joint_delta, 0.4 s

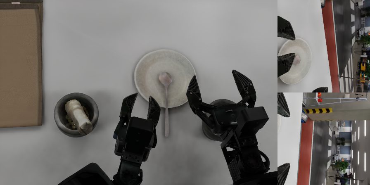R joints 20 -22 -3 -116 -19 7 0, 504 -285 165, 98 12 -13, 12 -99 3, 95. L joints -1 2 -48 -108 12 32 38, 446 -118 108, 89 -25 -38, -26 -96 0, 31. Camera 148 4 915, 36 -13 -92, -5 -99 12

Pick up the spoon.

R500499501500499499499500 L342484341689678392625499
